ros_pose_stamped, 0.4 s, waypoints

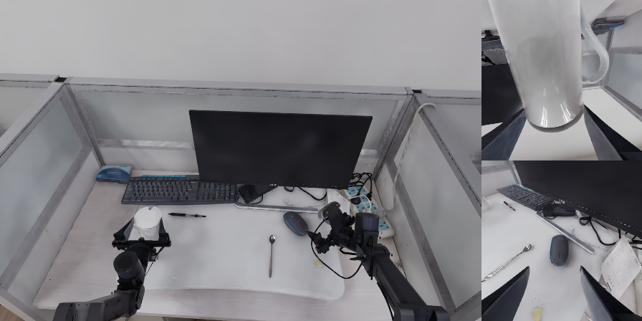R 452 -190 161, 61 60 -52, 70 -72 -1, 78. L 393 352 193, 99 13 0, -13 99 3, 87. Camera -114 0 1009, 70 7 -71, 11 -99 0
right_pose: {position: {x: 0.4518, y: -0.1905, z: 0.1613}, orientation: {x: -0.808, y: -0.326, z: -0.452, w: 0.189}}
right_gripper: {position: 0.0776}
left_pose: {position: {x: 0.3929, y: 0.3515, z: 0.1930}, orientation: {x: -0.032, y: 0.706, z: 0.057, w: 0.705}}
left_gripper: {position: 0.0874}

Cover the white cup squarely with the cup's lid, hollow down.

right_pose: {position: {x: 0.4518, y: -0.1905, z: 0.1612}, orientation: {x: -0.809, y: -0.326, z: -0.451, w: 0.189}}
right_gripper: {position: 0.0782}
left_pose: {position: {x: 0.3929, y: 0.3515, z: 0.1921}, orientation: {x: -0.032, y: 0.708, z: 0.056, w: 0.703}}
left_gripper: {position: 0.0878}
